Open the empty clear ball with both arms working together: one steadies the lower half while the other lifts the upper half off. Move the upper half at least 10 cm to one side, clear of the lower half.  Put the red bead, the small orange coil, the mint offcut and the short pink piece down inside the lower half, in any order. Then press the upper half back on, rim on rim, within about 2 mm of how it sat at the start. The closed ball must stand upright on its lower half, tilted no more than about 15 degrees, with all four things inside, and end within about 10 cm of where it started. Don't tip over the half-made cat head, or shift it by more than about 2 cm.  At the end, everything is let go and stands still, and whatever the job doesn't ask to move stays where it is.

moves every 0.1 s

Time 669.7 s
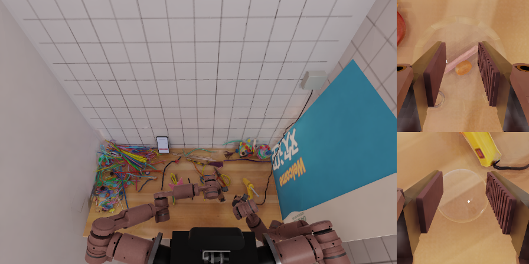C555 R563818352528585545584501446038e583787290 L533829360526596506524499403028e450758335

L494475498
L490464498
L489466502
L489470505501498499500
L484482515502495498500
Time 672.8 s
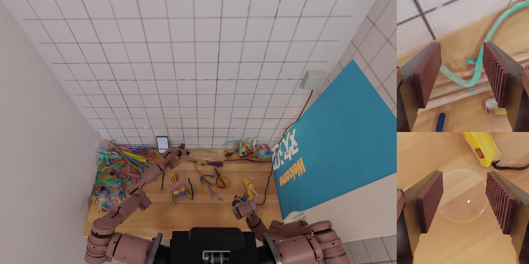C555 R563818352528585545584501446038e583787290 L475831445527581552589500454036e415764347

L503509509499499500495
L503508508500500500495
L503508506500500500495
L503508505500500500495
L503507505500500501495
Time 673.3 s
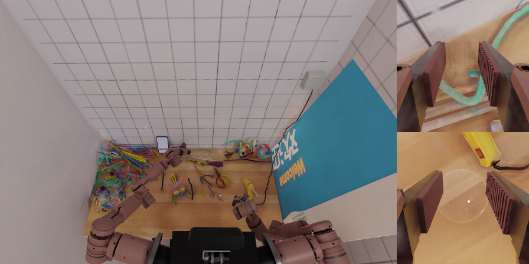C555 R563818352528585545584501446038e583787290 L476835449527581552589500454028e420760349

L501504503500500500495
L501501500500500500495
L500500500500500500495
L500500500500500500495
L500500500500500500495
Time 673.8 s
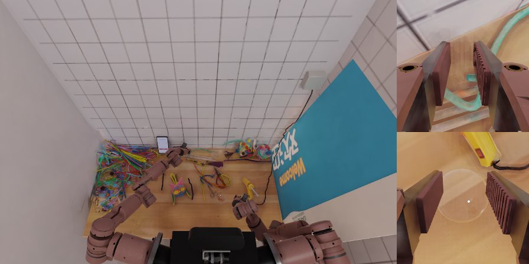C555 R563818352528585545584501446038e583787290 L477836449527581552589500454019e422758349

L500500500500500500495
L500500500500500500495
L500500500500500500495
hold
hold
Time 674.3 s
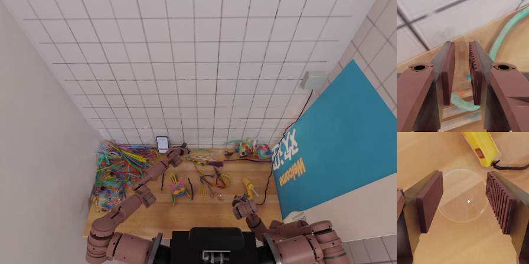C555 R563818352528585545584501446038e583787290 L477836449527581552589500454012e422758349

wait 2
L500501500
hold
L500502500
L500503500
L500502500
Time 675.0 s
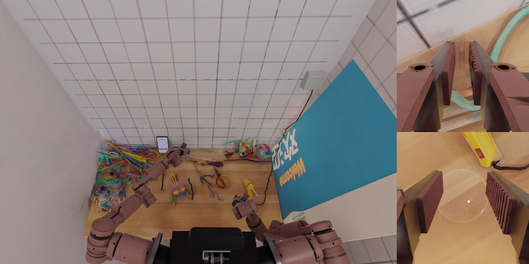C555 R563818352528585545584501446038e583787290 L476837449527581552589500454012e422758349

L500502500
L500502500
L500502500
L500500500
hold
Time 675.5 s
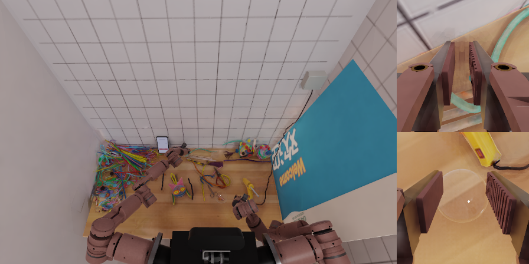C555 R563818352528585545584501446038e583787290 L477837450527581553589500454012e422758349

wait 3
L500499500
L502499499500500500506
L503500498500500500506
L504500497500500500512
L505500496500500500509
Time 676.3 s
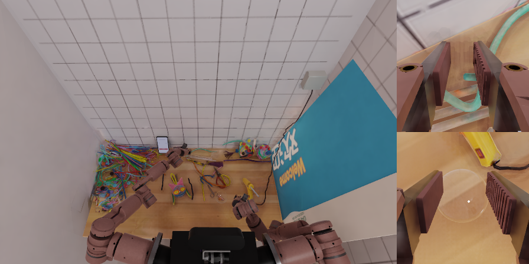C555 R563818352528585545584501446038e583787290 L478837449527581552589500454022e422759349

L504500496500500500508
L503500496
L502500496
L500500496
L500500497
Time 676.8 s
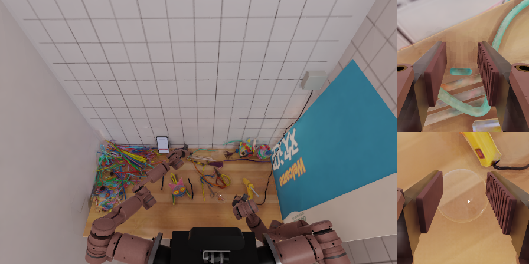C555 R563818352528585545584501446038e583787290 L480836446527581552589500454027e422761348

hold
hold
hold
L498500499500497500500
L497500497500494500500
L498502496500495500500
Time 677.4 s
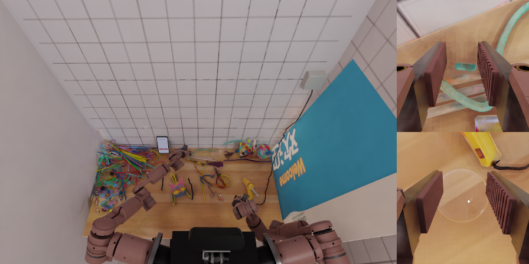C555 R563818352528585545584501446038e583787290 L478837446524581554591500459027e421762347

L499502497500496499500
L499501498
hold
L500501500499500500495
L500500500500500500495
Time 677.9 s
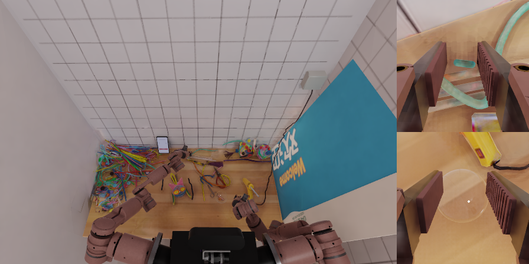C555 R563818352528585545584501446038e583787290 L478837445523581554592499461025e422763346

L500499500500500500495
L500501499499500500495
L500500501500500500495
L500500500500500500495
L500500500500500500495
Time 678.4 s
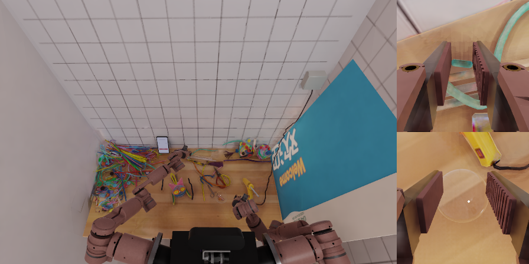C555 R563818352528585545584501446038e583787290 L478837445523581554592500461019e422763346

L500500500500500500495
L500500500500500500495
L500500500500500500508
hold
hold
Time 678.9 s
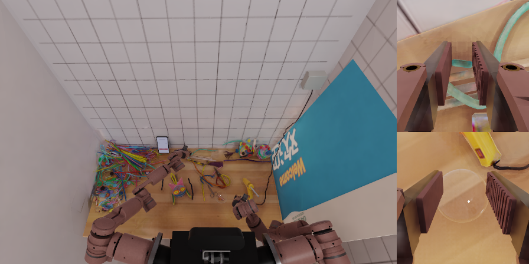C555 R563818352528585545584501446038e583787290 L478837445523581554592500461018e422763346

hold
L500495500
L500489500
L500483499
L501479498
L503470492
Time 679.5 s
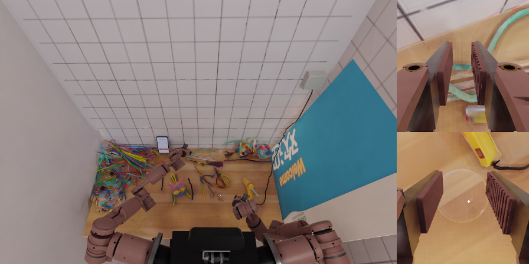C555 R563818352528585545584501446038e583787290 L479830444523581554592499462016e420763346

L505461486500501501500
L513469477499505501500
L520477468497508501500
L526487459495510503500
L532493454495513504500
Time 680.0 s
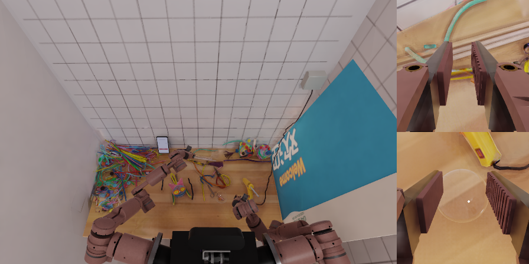C555 R563818352528585545584501446038e583787290 L487816427526585546587500450016e421764345

L533495452494514503500
L534495450493514503500
L534494451494515504500
L535494449494515504500
L535494450494514503500
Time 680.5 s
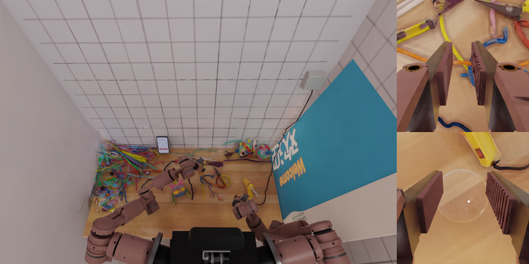C555 R563818352528585545584501446038e583787290 L503815402529591529572499431016e429763344

L535494450494515503500
L534494449494515504500
L533494450494514504500
L532496454495512503500
L529498458496510502500
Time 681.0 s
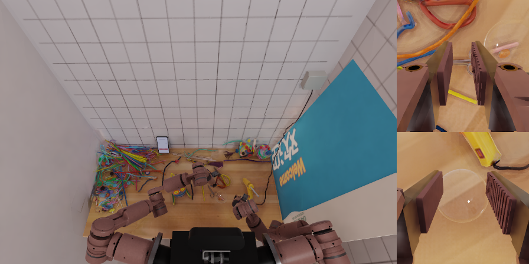C555 R563818352528585545584501446038e583787290 L521812372528595510551494414016e443757341

L523502464497507501500e513492497
L520504470499504501500e508495498
L512505480
L509504486
L505503493
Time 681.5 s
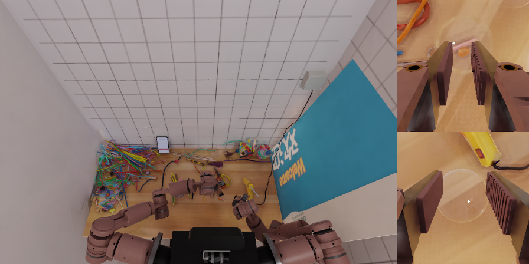C555 R563818352528585545584501446038e583787290 L529814360527596507546493411016e448756338

L501500497
L499500500
hold
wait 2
L496499505500499499500
L492498511501497499500
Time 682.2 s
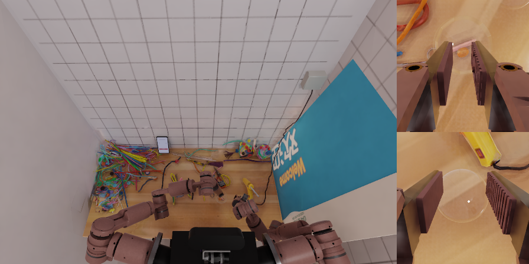C555 R563818352528585545584501446038e583787290 L529814360528596507546493411016e448756338

L482497525503493499500
L474496536504491498500
L466496545504489497514
L463496550505488497508
L462499552506487497512
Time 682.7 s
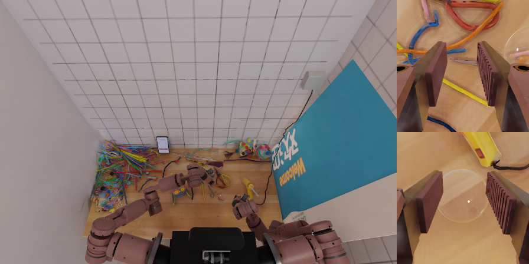C555 R563818352528585545584501446038e583787290 L513811383530593521562497422027e434760344

L462501552505487496507
L462504548505488497512
L462505549505488497508
L464508547505488497510
L464511546505488498506
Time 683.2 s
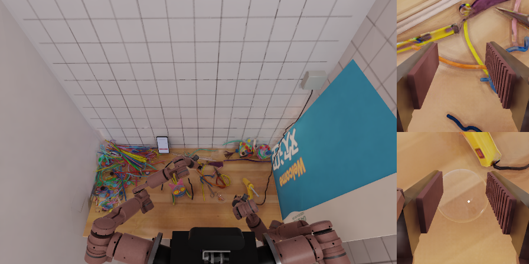C555 R563818352528585545584501446038e583787290 L496813407530589535577499436040e421764346

L465514545504488498507
L465514546504488497500
L469513541504490497505
L469514538504490498500
L479510526503493499500
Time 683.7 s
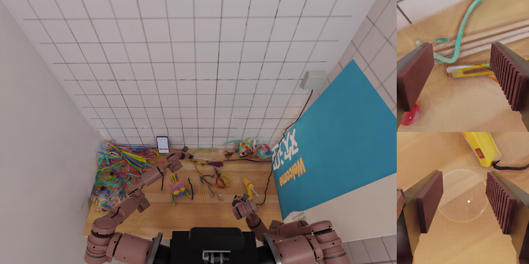C555 R563818352528585545584501446038e583787290 L479821432525584548589500454048e413765346

L488506515502496499500
L494503507
L497501501
hold
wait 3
L501505505500500500495
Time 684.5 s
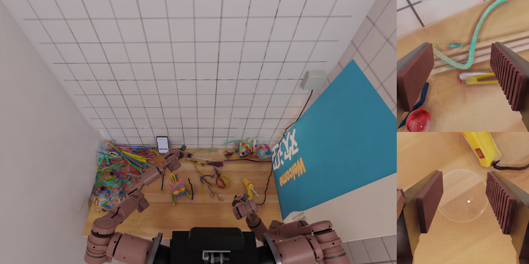C555 R563818352528585545584501446038e583787290 L477822435525583550590499456048e413766346

L501511510500500500495
L501517516499500501495
L502521520499500501495
L503516515500500500495
L502510508500500500495
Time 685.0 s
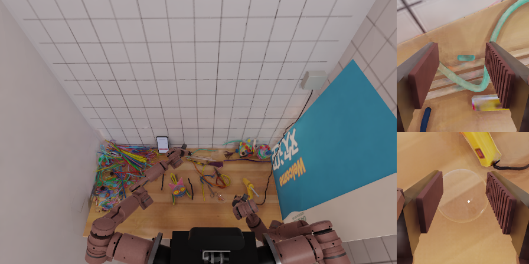C555 R563818352528585545584501446038e583787290 L477831443524583550590499457039e418761349

L502510507500500500495
L502509506500500500495
L503508505500500500495
L502508505500500500495
L501504502500500500495
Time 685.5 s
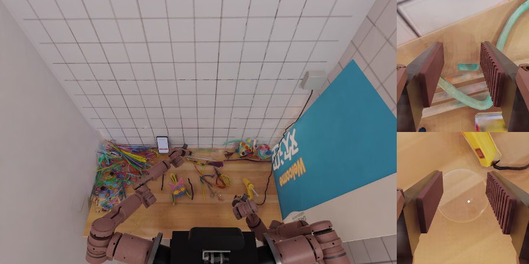C555 R563818352528585545584501446038e583787290 L478836446524583550591499458031e422757350

L501500500501500501495
L501500500501500500495
L500501500500500500495
hold
hold
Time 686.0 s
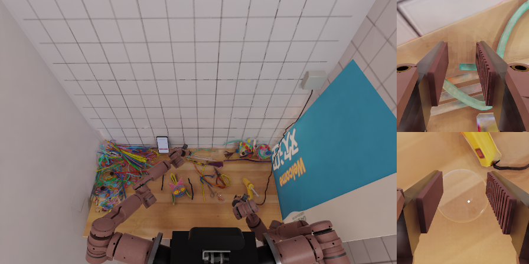C555 R563818352528585545584501446038e583787290 L478836446523583550591500458024e423757350

hold
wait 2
L502500499
L504501498
L503502498
L502502498
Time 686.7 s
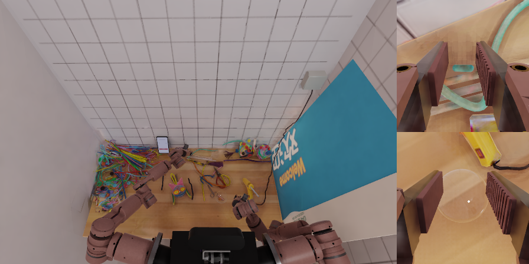C555 R563818352528585545584501446038e583787290 L479836445524583550590500457024e423758349

hold
hold
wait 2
L500501499
L499501498
L499502497500499499500
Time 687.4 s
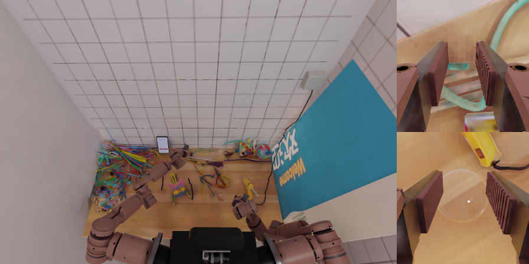C555 R563818352528585545584501446038e583787290 L480836445524583550590499457024e423758349

L499502498
L499503499
L500502499
hold
hold
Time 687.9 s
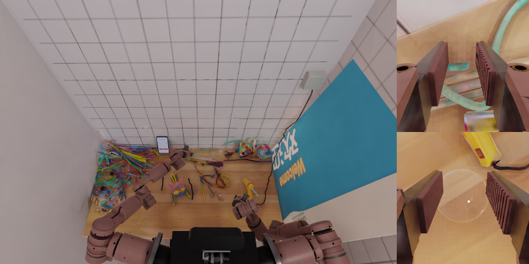C555 R563818352528585545584501446038e583787290 L480837444524583551591499458024e422760348

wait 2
L500498500
L500495500
L498495499500498500495
L497496498500496500495
L497499497500496500495
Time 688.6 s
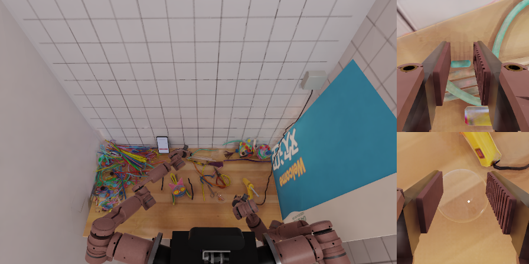C555 R563818352528585545584501446038e583787290 L479835444522583551592499461019e422761348

L498499496501496500495
L498500497501497500495
L499501499500499500495
L500503500500500500495
L501504500500500500495
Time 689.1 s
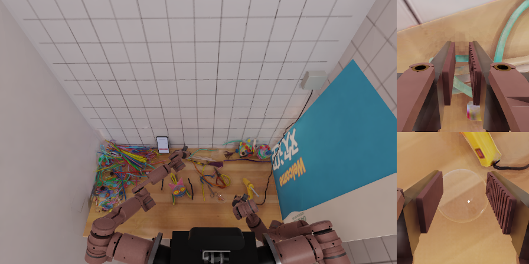C555 R563818352528585545584501446038e583787290 L478836443520583553594499465010e421762347

L502503502500500500495
L502501505
L502501506
L502500505
L501499503
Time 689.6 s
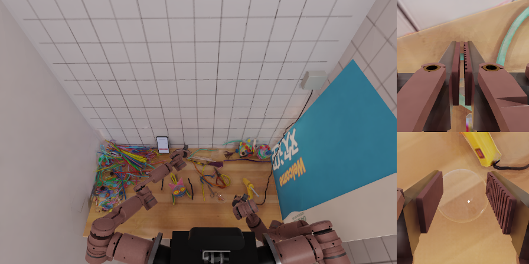C555 R563818352528585545584501446038e583787290 L478837445520582553594499465003e424760348

hold
L500497500500500500505
L500495500500500500505
L501497502500500500527
L502499504500500500526
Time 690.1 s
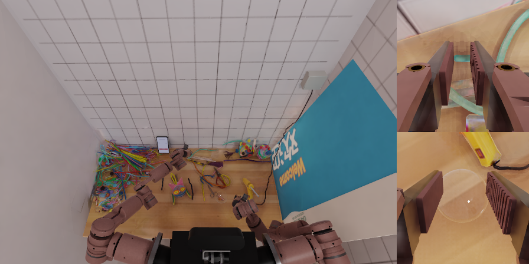C555 R563818352528585545584501446038e583787290 L479836446520583553594499465014e424759348

L502499503500500500516
hold
hold
hold
L500503500
L501506501500501501500
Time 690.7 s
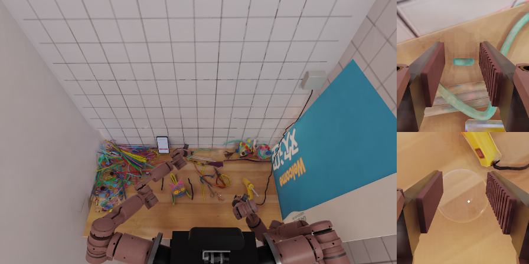C555 R563818352528585545584501446038e583787290 L479836446520583553594499465030e426757349

L501505501
L501502501
hold
hold
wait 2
L499499499
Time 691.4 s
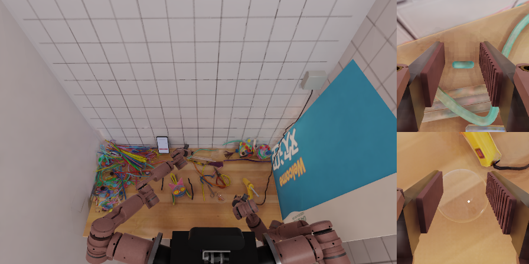C555 R563818352528585545584501446038e583787290 L480837447520583553594500465030e427756349

L499497499
L499499499
L500501499501499499500
hold
hold
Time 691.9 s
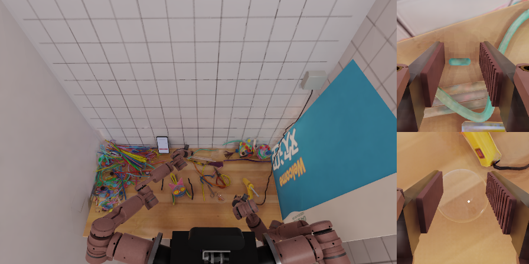C555 R563818352528585545584501446038e583787290 L480837446521582553594499465030e426758348

hold
hold
L500500500500500500495
L499500500500500500495
L500500500500500500495
L500500500500500500495
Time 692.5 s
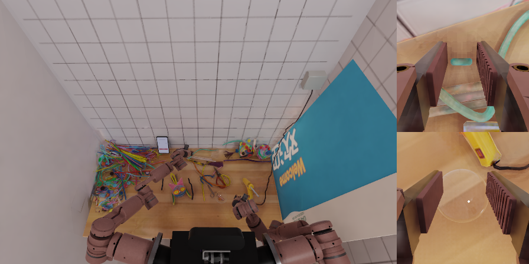C555 R563818352528585545584501446038e583787290 L480837446521582553594499465025e425758348

L500500500500500500495
L500500500500500500495
L500500500500500500495
L500500500500500500495
L500500500500500500495
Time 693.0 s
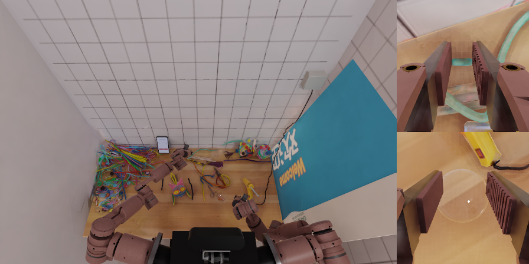C555 R563818352528585545584501446038e583787290 L479837446520582553594500465018e425758348

L500500500500500500495
L500500500500500500495
L500500500500500500508
hold
hold
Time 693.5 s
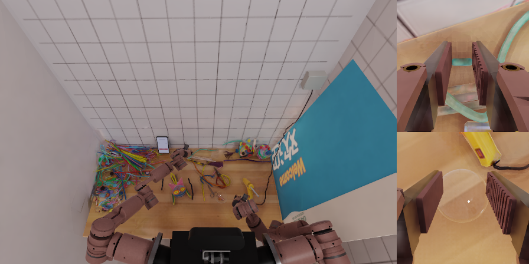C555 R563818352528585545584501446038e583787290 L479837446520582553594500465018e425758348

hold
L499498499
L498496498
L495498497
L494500496
L493500499
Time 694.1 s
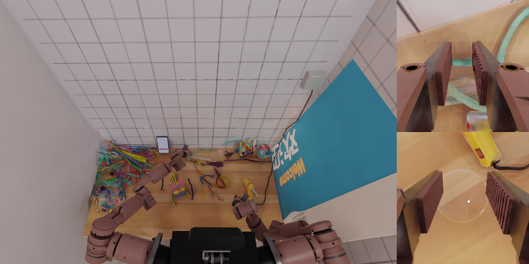C555 R563818352528585545584501446038e583787290 L478836445521582553594499465018e422761348

L492500502
L492500503
L492500504
L496496503
L499492503
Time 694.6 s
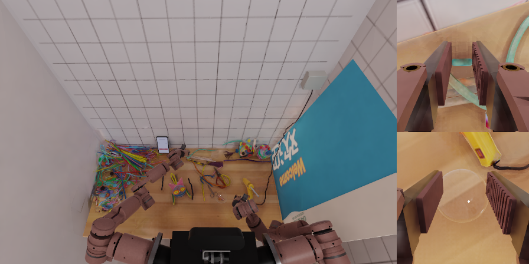C555 R563818352528585545584501446038e583787290 L474836446520582553594499465018e420761348

L501490503
L501490502
L501494501
hold
hold
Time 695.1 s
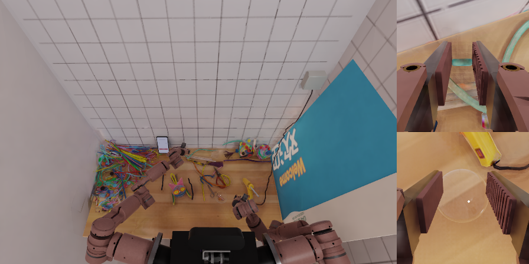C555 R563818352528585545584501446038e583787290 L475832447521582553594499465018e420760349

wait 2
L501495497
L503489494
L507478486500501500500
L511469479499502500500
L519470468498505502500
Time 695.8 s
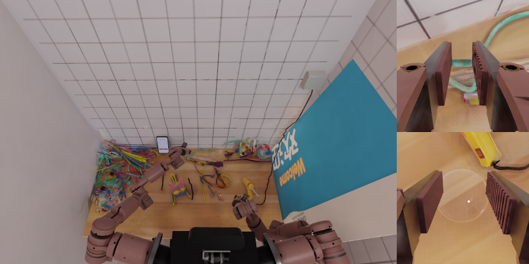C555 R563818352528585545584501446038e583787290 L478821439521583552593500462018e418762348

L527473458497509503500
L532484453496513503500
L533492452496515503500
L534494452496516504500
L535496450495516504500
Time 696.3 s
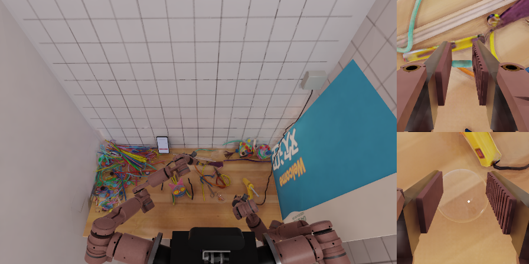C555 R563818352528585545584501446038e583787290 L494815413526588539580502440018e423763346

L535495450495516504500
L534495451495516504500
L534495452495515504500
L534495450495516505500
L534494450495516504500
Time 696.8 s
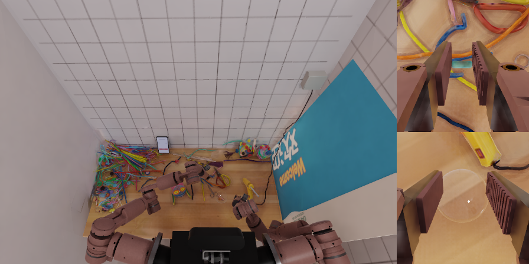C555 R563818352528585545584501446038e583787290 L512813386527594522559501419018e434759344

L534494451495515504500
L531497455496513504500
L529499459497511503500
L523502466498507501500
L520504471499503501500
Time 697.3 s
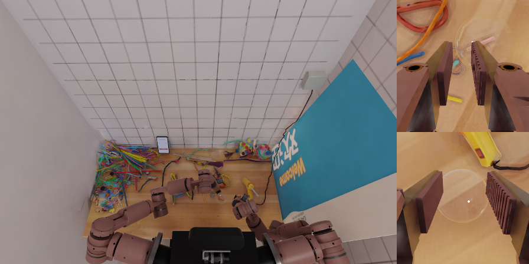C555 R563818352528585545584501446038e583787290 L525812365526596511542499409016e446755340

L514505479
L510504485
L504503493
L501501498
hold
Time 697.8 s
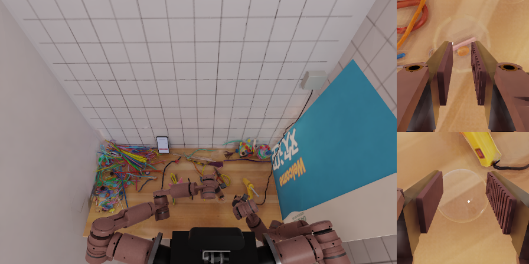C555 R563818352528585545584501446038e583787290 L529813359525596511541499409016e449755338

hold
L496498505
L492497511
L484494524
L477491535
R497499502498497501500 L469489544
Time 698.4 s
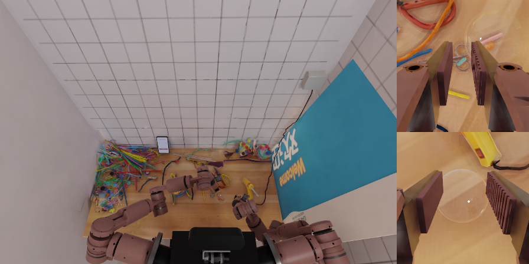C555 R563818352527585544585500447038e582786291 L521811370525596510541499409016e444753343

R494497504497494501500 L465488548
R487494508494487501500e499497518 L462490550e471485522
R481492511491481502500e497495524 L461492550
R479490515491477502500 L459495548501500500514
R476489516489474502500 L458496547500500500507
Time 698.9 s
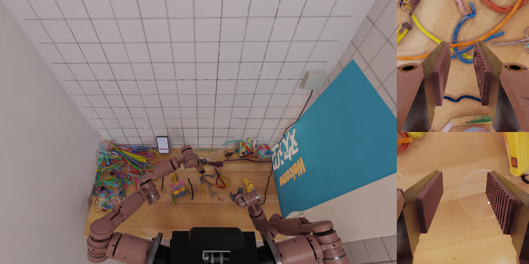C555 R554815358511592537598497479038e580783301 L501807396525596510540499408023e430747353

R476489516488475502500 L456499544500498500514
R475488516489475503500 L455499543500497500509
R474490514490473501500 L449504536500494500515
R474493511491473500500 L446506530500491500509
R474497507492472498500 L443512521500489501508
